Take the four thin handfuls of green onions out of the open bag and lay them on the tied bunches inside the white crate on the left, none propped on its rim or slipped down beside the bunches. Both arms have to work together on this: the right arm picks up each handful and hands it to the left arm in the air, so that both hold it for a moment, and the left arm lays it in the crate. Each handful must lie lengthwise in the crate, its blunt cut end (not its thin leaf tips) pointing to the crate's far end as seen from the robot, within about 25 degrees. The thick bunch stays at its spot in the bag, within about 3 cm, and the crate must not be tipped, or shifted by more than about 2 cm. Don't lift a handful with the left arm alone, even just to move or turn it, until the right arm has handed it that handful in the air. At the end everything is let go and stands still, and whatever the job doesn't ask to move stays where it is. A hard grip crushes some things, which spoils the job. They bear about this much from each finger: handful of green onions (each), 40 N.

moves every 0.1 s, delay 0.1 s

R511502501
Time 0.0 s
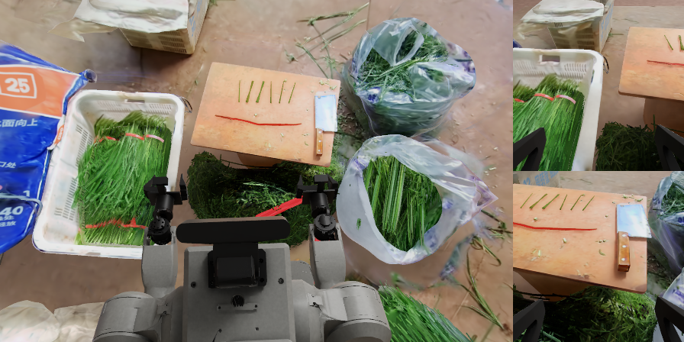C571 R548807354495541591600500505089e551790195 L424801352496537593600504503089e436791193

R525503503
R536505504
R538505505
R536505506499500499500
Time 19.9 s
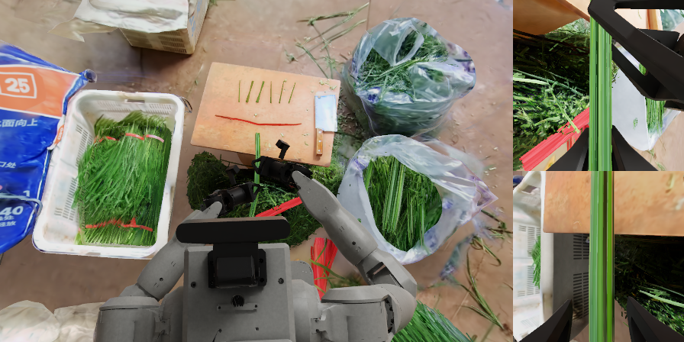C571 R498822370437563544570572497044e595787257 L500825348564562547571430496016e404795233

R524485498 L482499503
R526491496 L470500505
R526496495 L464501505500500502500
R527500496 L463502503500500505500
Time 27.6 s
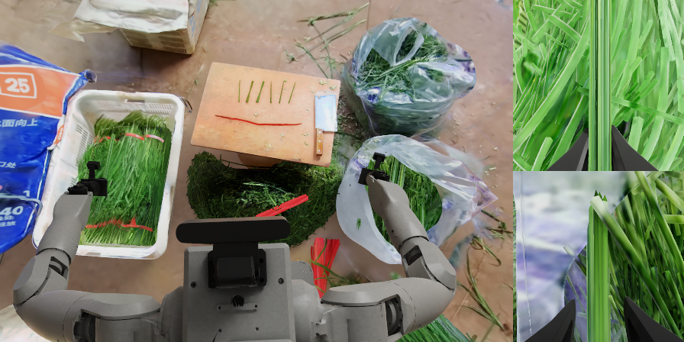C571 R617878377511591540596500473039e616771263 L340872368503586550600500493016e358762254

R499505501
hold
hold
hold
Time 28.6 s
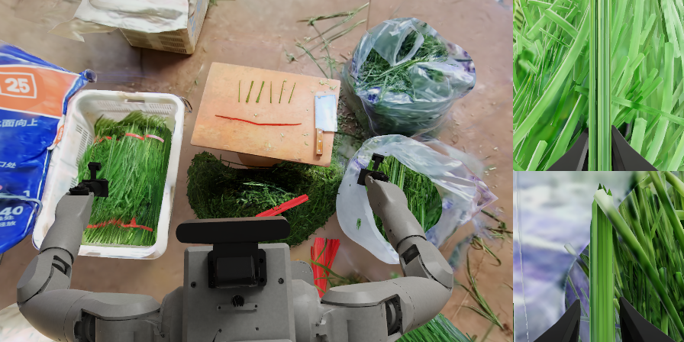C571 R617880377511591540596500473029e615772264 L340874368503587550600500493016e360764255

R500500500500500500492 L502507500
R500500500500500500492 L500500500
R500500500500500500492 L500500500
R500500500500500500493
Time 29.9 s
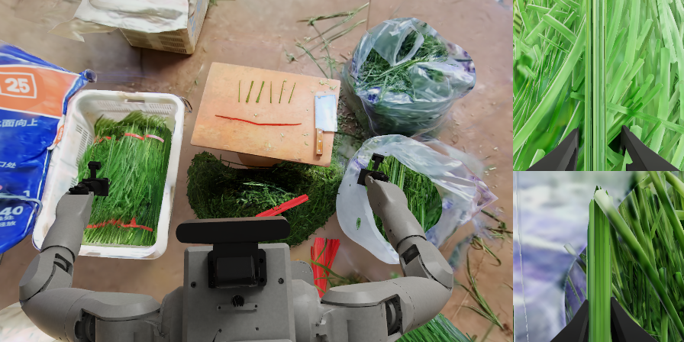C571 R617880377511591540596500473016e615772263 L340875370504586551600499493034e360764256

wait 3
R500490500 L499488499
R500481500 L499475499
R499473500 L500465498
R506469499 L496458502
R506469496 L502459501
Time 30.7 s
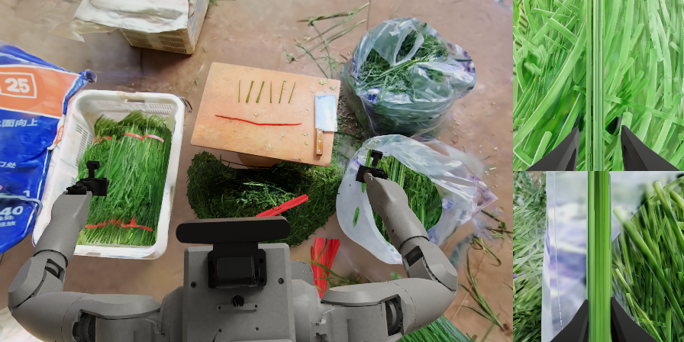C571 R614873378510591541596502473016e617770262 L340867368504587550600500493034e355760252

R500471496 L508461500
R495473496 L514463499
R493473496500499501500 L515465496
R492473496500499503500 L518466495e489485486
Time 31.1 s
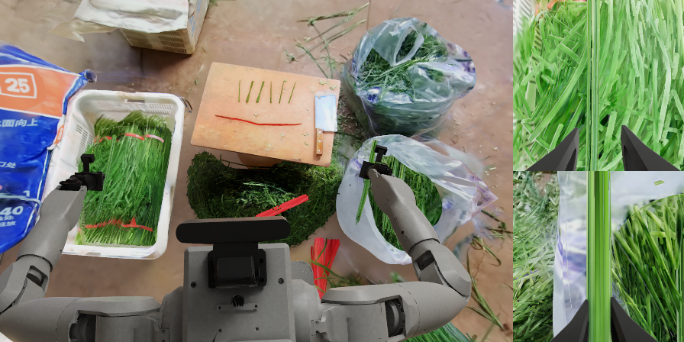C571 R613861378510591541596502473016e623765259 L343852368503586551600500493034e349751247

R492472496500499505500e511490489 L518465497e490486487
R491473497501498505500 L522469495
R488475496501498505500 L525473492
R484478494500498506500 L526472494499501499500
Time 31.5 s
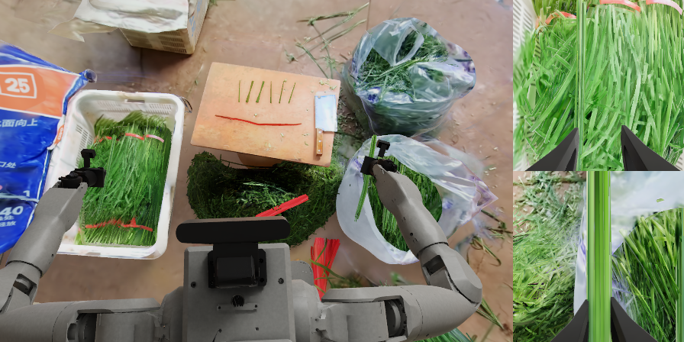C571 R610849378503590543596509474016e627761256 L350839367503586551600500494034e345745242

R483478495500498506500 L526471496499501498500
R483477497500498505500 L528472496500501495500
R483477498501498505500 L530474496500501494500
R480480497501498506500e509487498 L531478493499501494500
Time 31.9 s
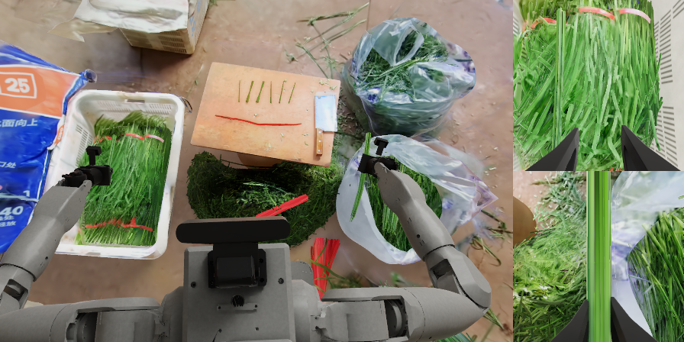C571 R602840377494590543596517477016e630758254 L360828366507586550600496494034e342740240

R478482496500498506500e509488498 L534480493499501494500
R478482497501498505500 L536482494500500494500
R476482499501498505500 L536484494500500493500
R474484499501498506500 L538487493500501493505
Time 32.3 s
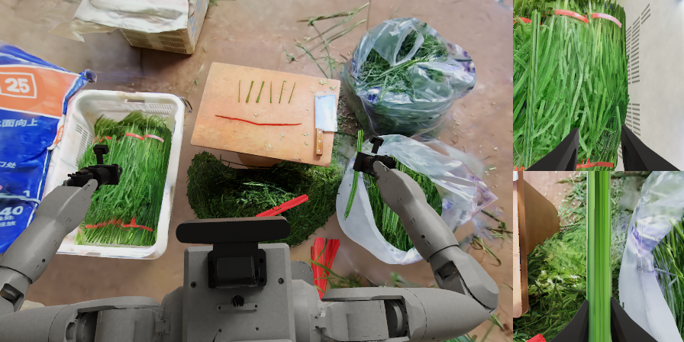C571 R593832377485589544594526480016e632755253 L373821364514586550599487494034e341737238

R474488497501498506500 L538489493500501494505
R472490497501498506500 L539490494500501493500
R470491496501498506500 L541492494499501492500e503505502
R470492498501498506500e499501502 L541495494499501493500e504508502
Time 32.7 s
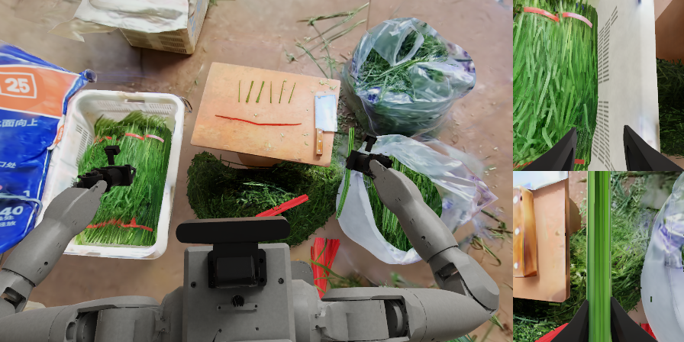C571 R584827376478586545593533483016e633755253 L387818361521585549598479494038e341739237

R468493498501498506500e498502503 L540494496500501493500
R469495497500498506500 L540493498501500493500
R469491501501498507500 L541495497501500493500
R468493502502499507500 L542496496501500492505
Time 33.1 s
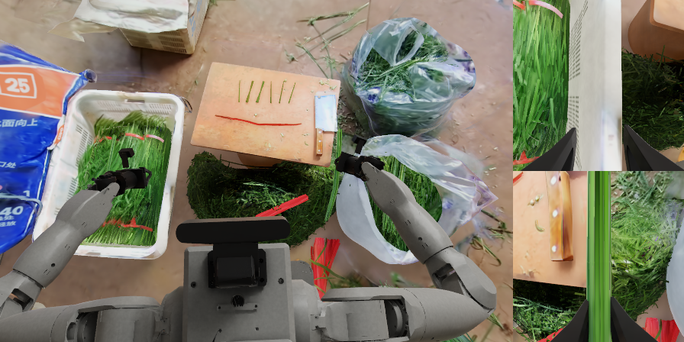C571 R572825374470584544590540485016e631756253 L401818359528583548596471495038e344743237

R467495500502498507500 L542496495501500492505
R465497498501498507500 L541497495500500493505
R466498498501498506500 L542496495500500493500
R466498500501498507500 L542496496501500492500
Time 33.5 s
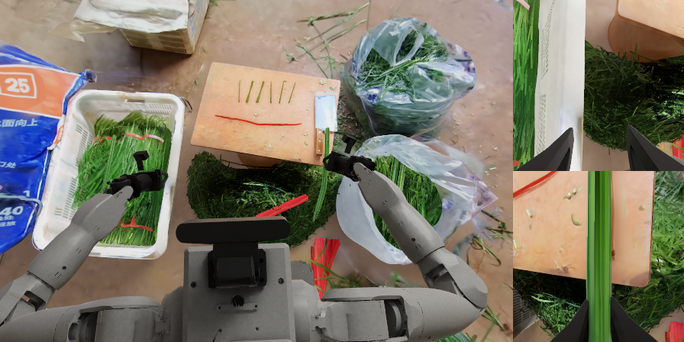C571 R560824374462581545587548488016e628761253 L416818356534581547593463495043e348751237

R467499500501498507500 L542495496501500492500e512517503
R468499500501498507500 L541496495500500492500e512517503
R467499500502498507500 L541494497500501492500
R466498500502498507500 L540494498501500493500
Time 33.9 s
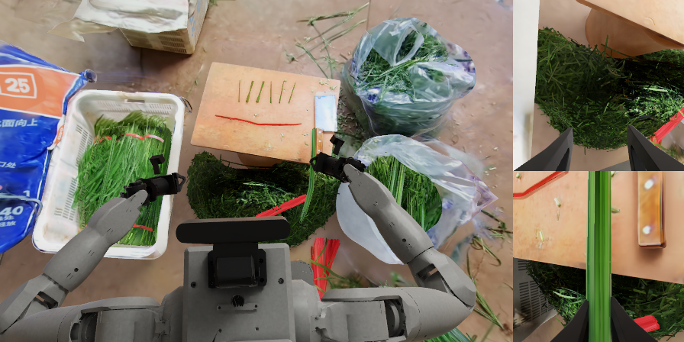C571 R548824373453576545582556490016e623766254 L431819354542578547589455496044e353758237

R467499499501498506500 L540494497501500493500
R467498499501498506500 L542495494500500492505
R467498500502499507500 L541496495500500492505
R467498501502499507500 L541495496501500492500
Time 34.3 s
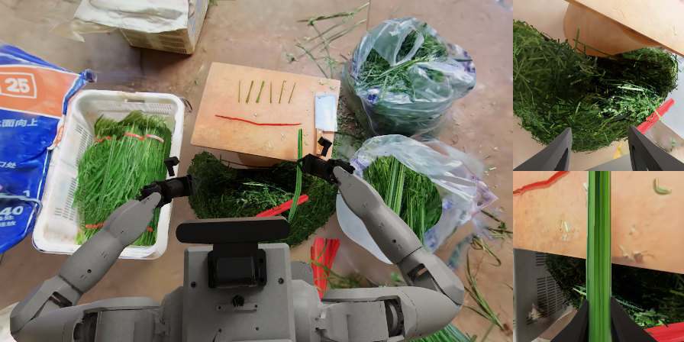C571 R536824372446571545577563493016e618771254 L446819352548574547585447496046e359766237

R467499499501498506500 L541495496501500493500
R467499500501498506500 L540495496500500493500
R468498501502498506500 L540494497500500492500e526523497
R469499501501499503500 L539494497501500492500e527523496
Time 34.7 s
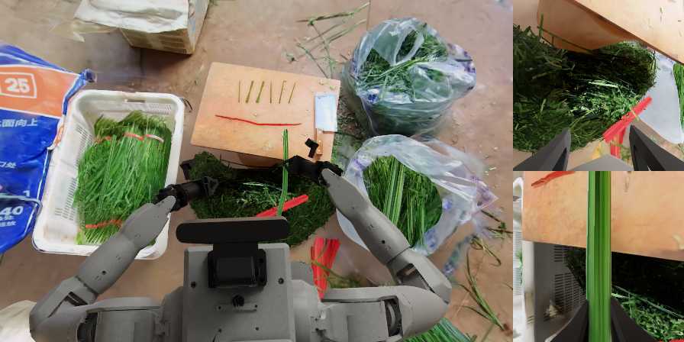C571 R523824371439566544572569496016e612776255 L461819350555570546580440496048e367774237

R469500500e477517502 L541495495501500493500
R468499500e475517502 L540497494500500493500
R467499499 L538496495500500493500
R479499499 L524495499501499495500
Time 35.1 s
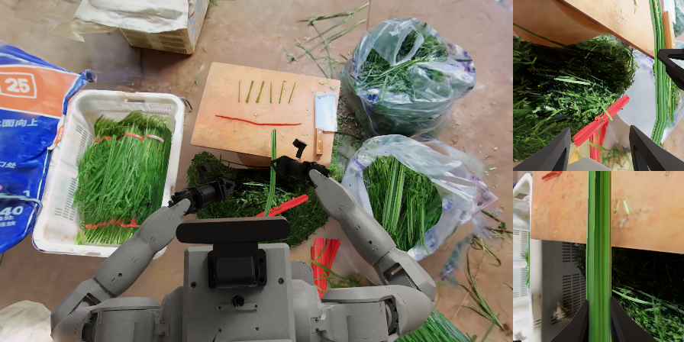C571 R512825371438565544571570496016e605782256 L476818348561565546574433496048e377781237

R484498501 L519496500501499497500
R486498501 L518496499
R485498501 L518496500
R485498501 L519495499501500497500
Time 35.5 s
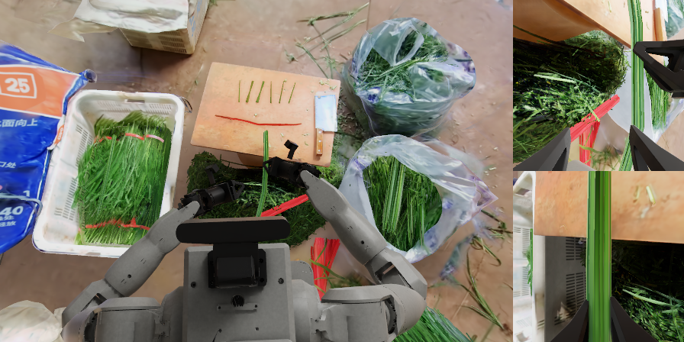C571 R505825371438565544571570496016e600784257 L484819347562563546572431497048e382785236

R490499499 L511494502
R494499500 L507496502
R495500500 L508496502
R494500500 L509496501
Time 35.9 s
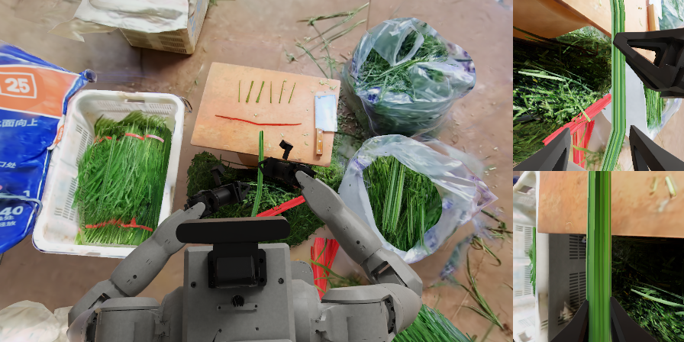C571 R501825370438565544571571496016e598785258 L488819346563562547571430497048e385786236

R493499501 L510495501
R493500500 L509495502
R493499500 L508495502
R496500500 L506495502e509505499
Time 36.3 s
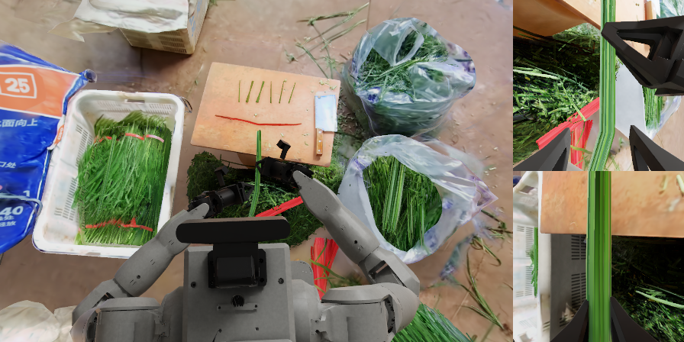C571 R499824370437564544570571497016e596786258 L492819345563562547571430497048e388788237

L504496502e507503499
L503496502
L501497501
L500497502
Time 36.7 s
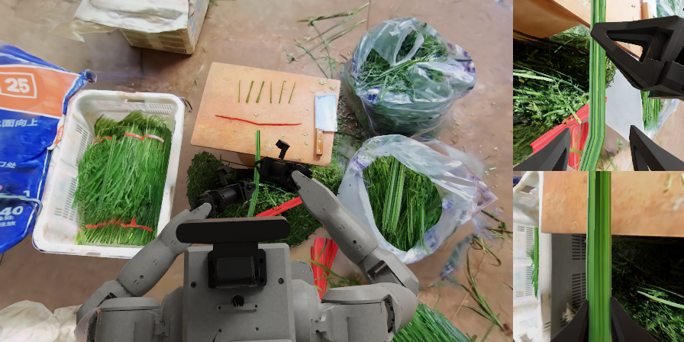C571 R498824370437564544570571497016e596786258 L493818346564561547571429497048e390789237

L500497502
L500497501
L500498501
hold
L504505504
L508510507
L510512509499500500495
L512508508500501499495
L509506507500500500492
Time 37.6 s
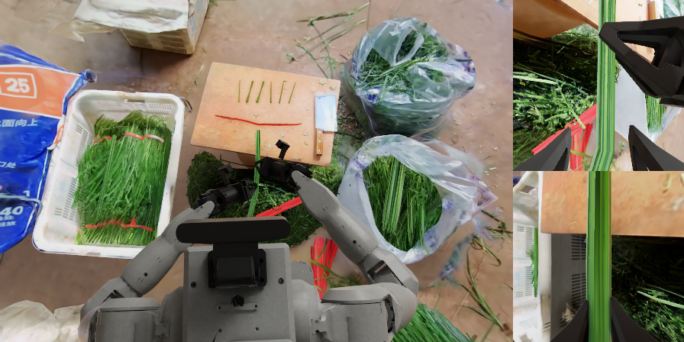C571 R498824370438564544571571497016e596786258 L495822348563562547571430497044e392790238

L506506505
L505504503
L505503503
L504504504
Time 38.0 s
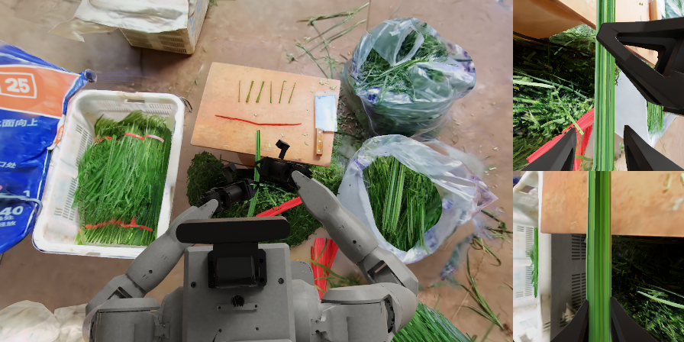C571 R498824370438564544571571497016e596786258 L497824350563562547571430497038e395791240

L505504504
L506504503
L504503503
L503501502501500499495
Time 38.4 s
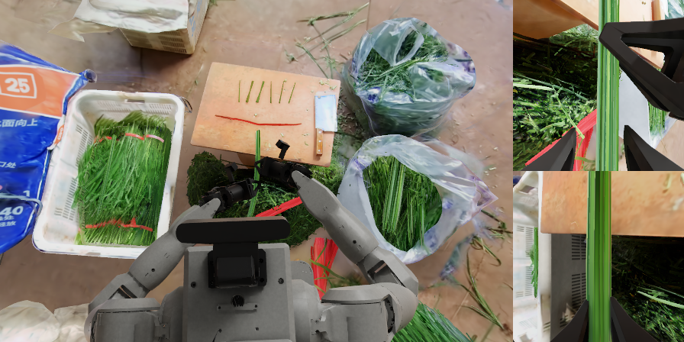C571 R498824370438564544571571497016e596786258 L499826351563562547571430497038e396792241

L501499502501500499495
L501500501500500500492
L500500500500500500492
L501499500500500500492
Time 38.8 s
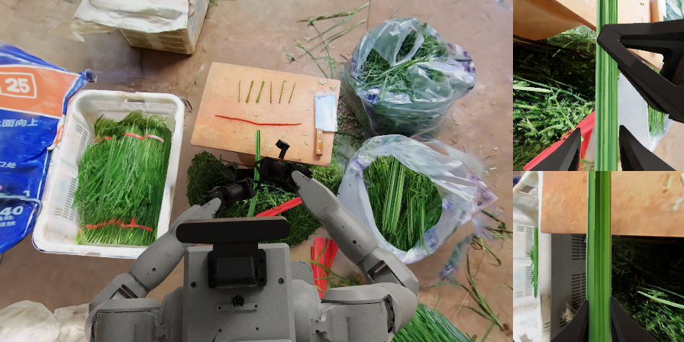C571 R498824370438564544571571497016e596786258 L499826352563561547571430497028e396792241

L501500500500500500492
L500500500500500500492
L499500500500500500492
L499501501500500500492
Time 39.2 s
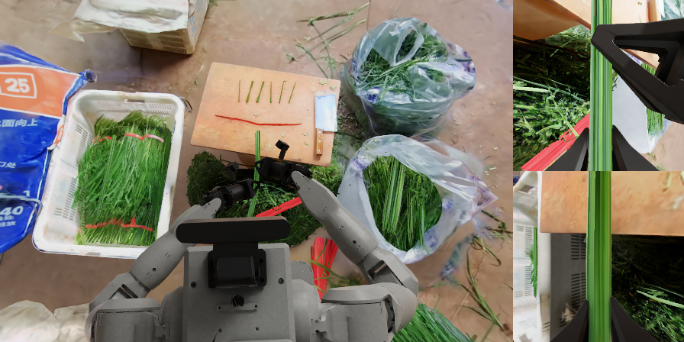C571 R498824370438565544571571497016e596786258 L500826351564561547570429496017e396792242

L499501500500500500493
L500501500500500500495
L500500500500500500495
L499500500500500500506
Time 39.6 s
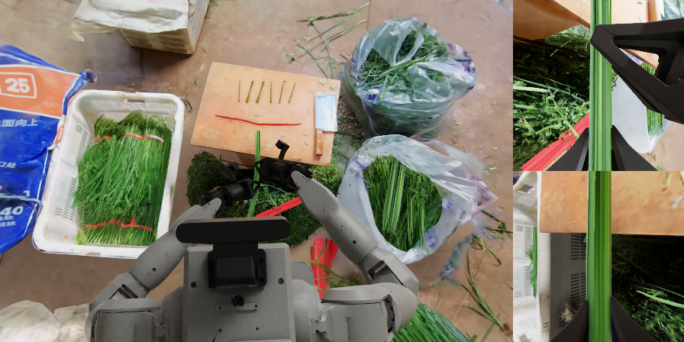C571 R498825370438565544571570496016e596786258 L500826351564561547570429496016e396792242

L499501500
hold
hold
R500499500500500500529
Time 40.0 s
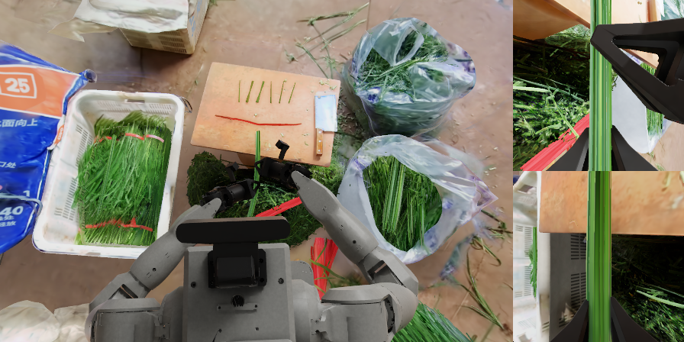C571 R498825370438565544571570496016e596786258 L500826351564561547570429496016e396792242

R500499500500500500529
R500500500500500500518
L501498500
R509492499 L501498500
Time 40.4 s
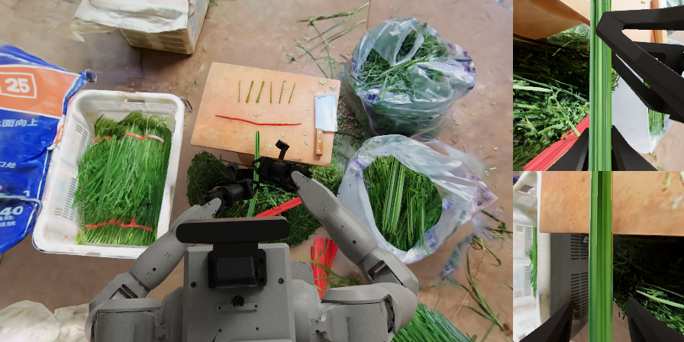C571 R498825370438565544571570496044e596786258 L499827352564561547571429497016e396792242

R517483498 L501498500
R525480496 L492499501
R535486495 L483499503
R537497490 L471500505500500501500
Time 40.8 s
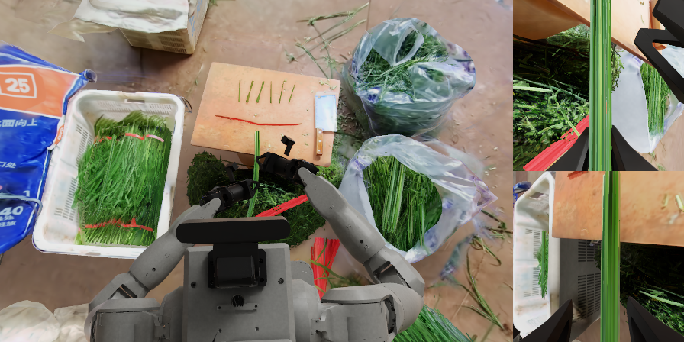C571 R504816372437563546569572497044e600784258 L498826352564561547571429496016e395791242

R537503487 L464501506500500503500
R536505487 L463501503500500505500
R536506487e521485480 L464500503500500506500
R537505488e521485481 L464500503500500506500
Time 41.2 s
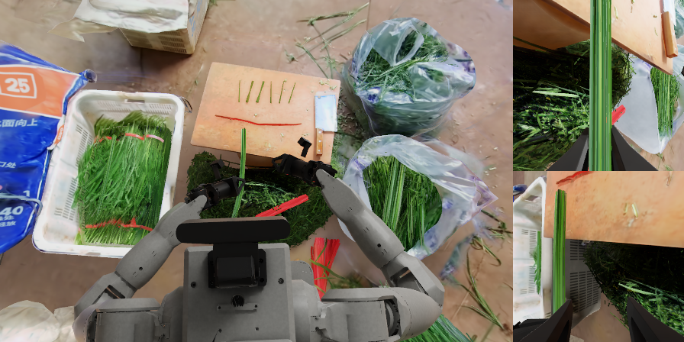C571 R518816369437563545570571497044e610778253 L485825354561564548574432496016e387787241

R537506488 L463500504500500507500e483490496
R536507486499500497500 L462501504500501507500e483490496
R537507487498500495500 L464501503500501506500
R537505488498500494500 L465501503500501506500
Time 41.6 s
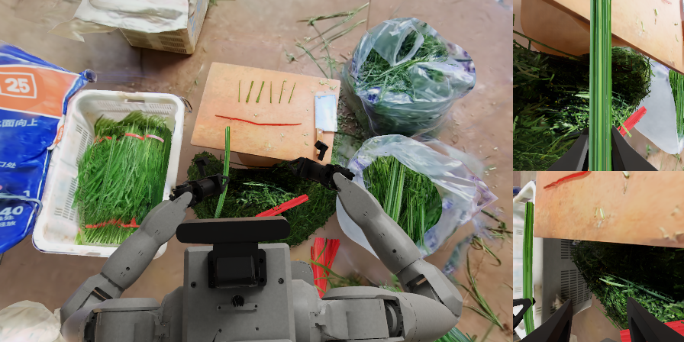C571 R533817366439565545571570497044e619771247 L470825356555569548579439496016e380783240

R537504489499500494500 L463501504500500507500
R536503488499500494500 L462500505501500507500
R536506487498500494500 L463499504501500507500
R536505488498500494500 L463501503500501507500
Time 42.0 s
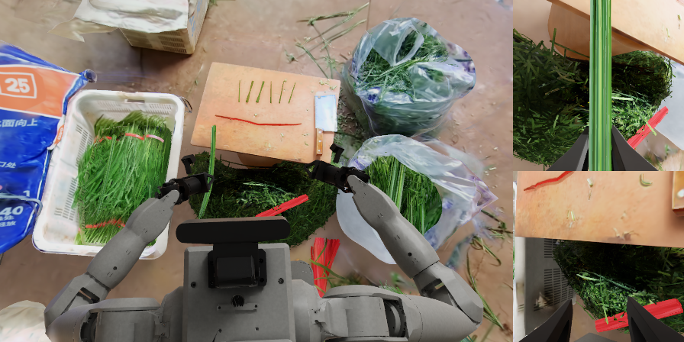C571 R547817364444569545576565496044e627763244 L456825357549573548585447496016e372777239

R537504489499500493500 L463501504500501506500
R537505488499500493500 L462499505501500506500
R537505487498500494500 L461500505501500507500e477477503
R537506488498500494500 L462502504500500507500e477476504
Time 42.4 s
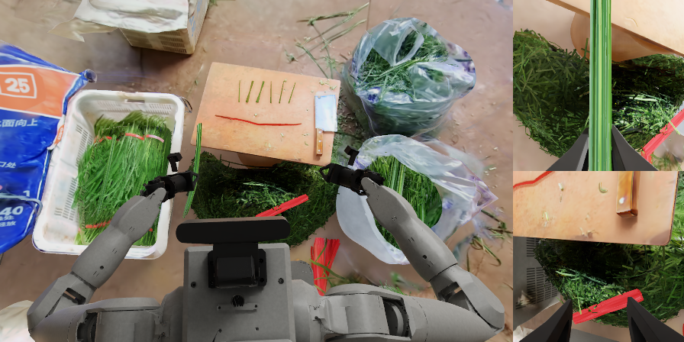C571 R561818361450574545581558495044e634753241 L442824358543576548589454495016e364771239

R538505489498501493500 L461501505500500508500
R539506489498501493500 L462498507501500507500
R538506488498500493500 L462498507501500506500
R538507487498500493500 L461499506500500507500
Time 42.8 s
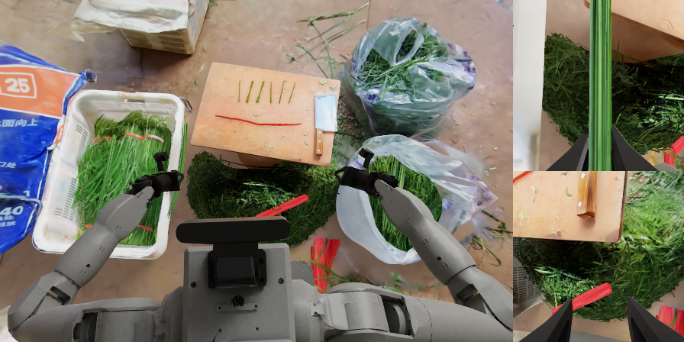C571 R575818358456578545585552494044e640743239 L428825359536580548592462495016e357763240

R538506488498500493500 L460500505500500508500
R538507488498500493500 L462500505501500507500
R538508488498500493500 L462501505501500507500e484477503
R537510487498500494500e507478496 L461503505500500507500e485477504
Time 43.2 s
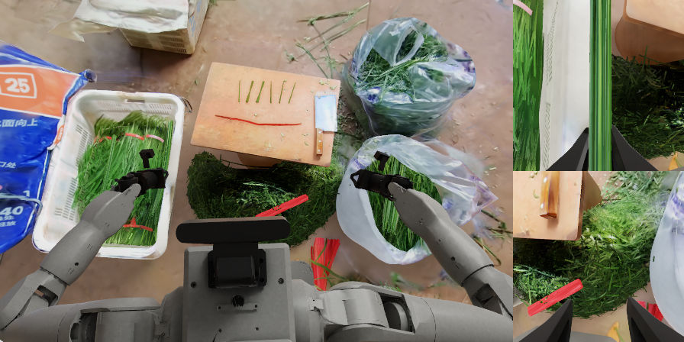C571 R589819356463581545589545493044e645732238 L413824361528583549595471494016e351756240

R537512486498500494500e506482495 L460503505500500507500
R537514486498501493500 L460501509501500507500
R535517484497500493500 L462503507501500507500
R534516486497500494500 L462506506501500507500
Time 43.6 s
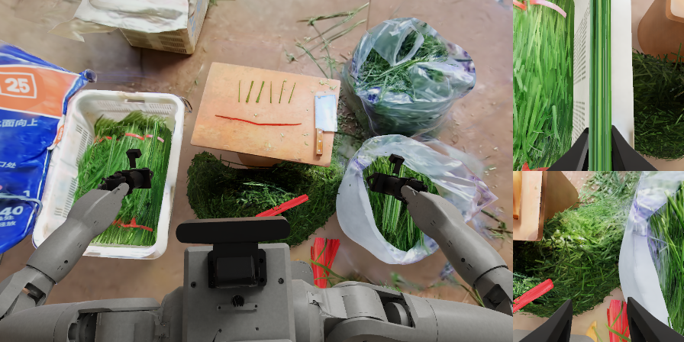C571 R604822353470584545592537492044e648725237 L399827362521585548598480494016e347749240

R535515489498500494500 L463508505501500507500
R535516490499500494500e498504492 L463510506501499507500
R535517489499501494500e497508490 L465512506500500506500
R533518490499502495500 L466514506500500506500
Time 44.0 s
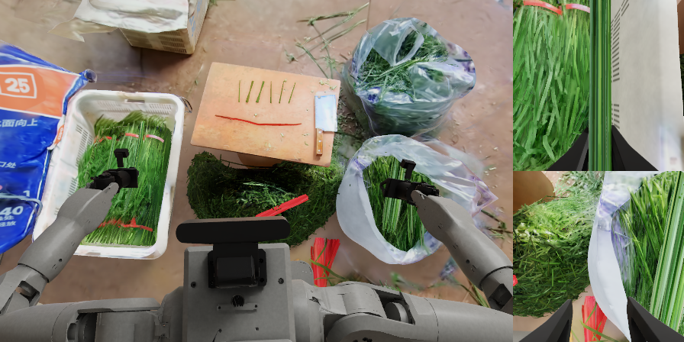C571 R618827351478587544595529492044e648722236 L384830364513586549599489494016e345745241

R531521488498501494500 L466515506501500507500
R531522490498500494500 L468517506501500507500
R531519494499500494500e497510499 L470519505501499506500
R531516500501501494500e495514498 L471521506501499503500
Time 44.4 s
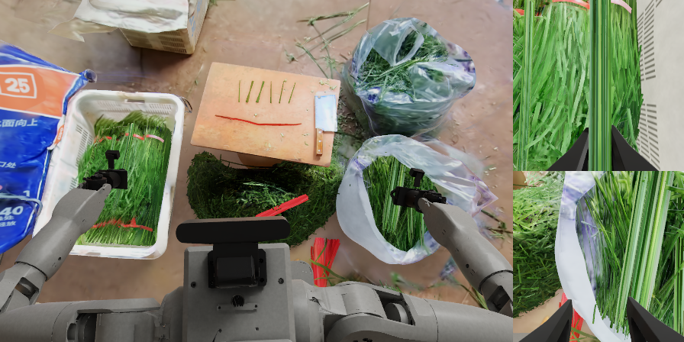C571 R630837345485590541597521491044e648725235 L371837365505587549600499493016e345745242

R529517500501501495500 L475524505
R526523495499501495500 L477527505
R527523496500501494500 L478528505
R526523498500501495500 L482529505
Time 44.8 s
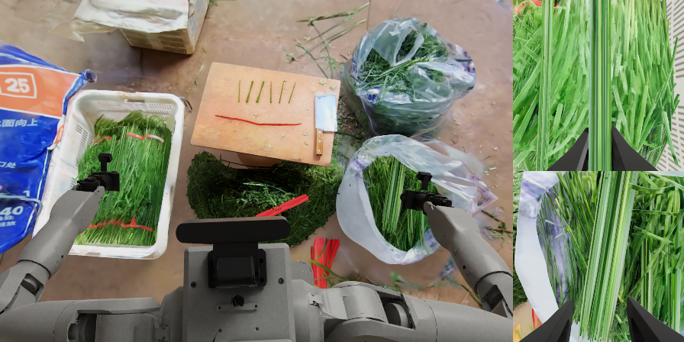C571 R642845344493591541599512490044e646730235 L360847366503587549600500493016e347749244

R523522499500501495500 L484529505
R515513502501501497500 L491518504
R511512501501501498500 L494515504
R512513499500500497500 L496515503
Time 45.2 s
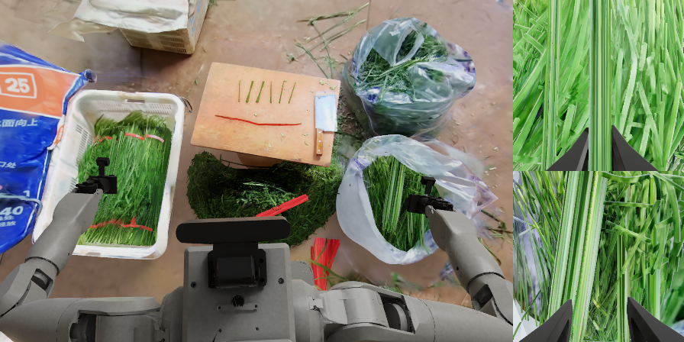C571 R650853343498591541599507489044e643737235 L355857366503587549600500493016e351754246

R513514499500501497500 L491516504
R509511499500501498500 L495514502
R505506500 L499508502
R505505500 L499506502
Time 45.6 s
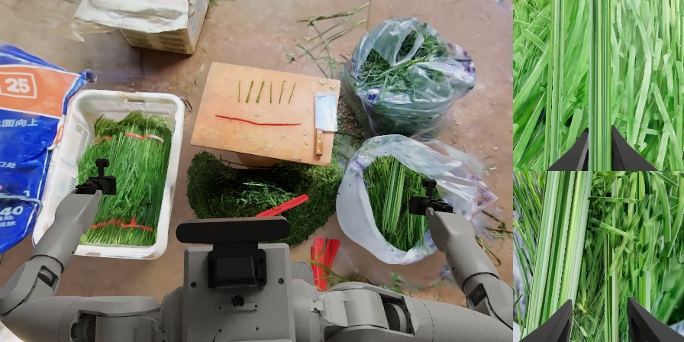C571 R654857343502591541599503489044e641741236 L352862367503587549600500494016e353757248

R505505500500500499500 L498506503
R506506499500500498500 L497507503
R505507498 L498508501
R505508498500500498500 L498508501
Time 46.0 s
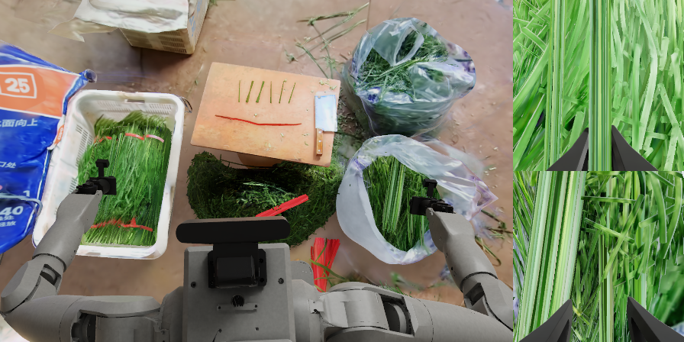C571 R655859343503591541599502489044e641742236 L351865367503587550600500494016e354758249

R506507499 L498507501
R503504500 L499504502
R502502500 L500501502
hold
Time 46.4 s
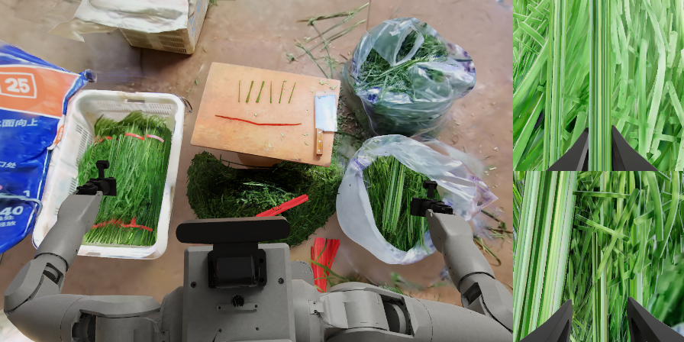C571 R657861343504591541599501489044e640744236 L351867367503587549600500494016e355759250

hold
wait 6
R501505508 L500503500
R502510516 L501506500
R502513526500500500496 L501509499
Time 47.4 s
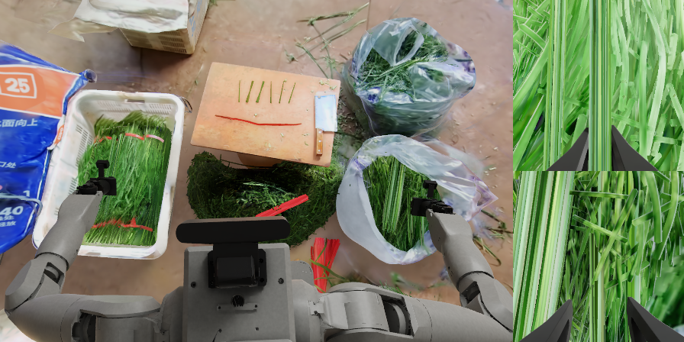C571 R658863344505591541599500489044e638746238 L350868368503587550600500494016e355760250

R501513531 L501509500
R503513533501501500494 L501509500
R503513532 L500508501
R501508522 L500505501
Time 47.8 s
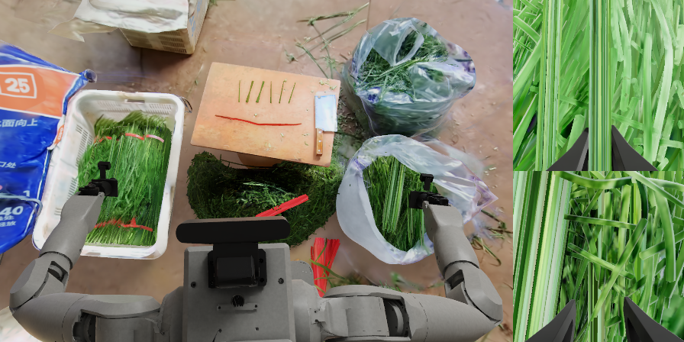C571 R659869353505591541599499490037e633755246 L351871367503587550600500494016e357762251

R499509515 L501504500
R500513508 L500503500
R504515505 L500504500
R500511507 L500504500
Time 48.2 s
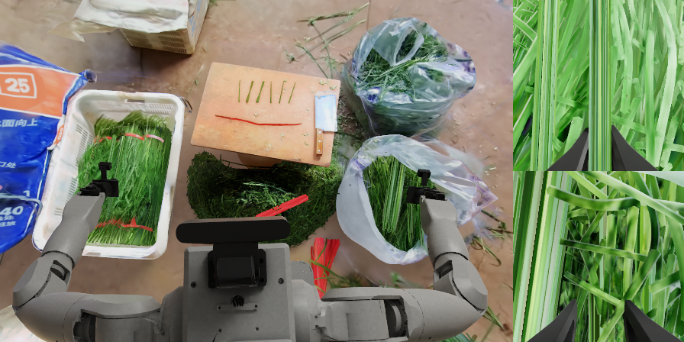C571 R660874358505591541599499489037e628761252 L351873368503587550600500494016e358763252

R497504507
R499503504
R502506500 L500501501
R503507500 L500502500
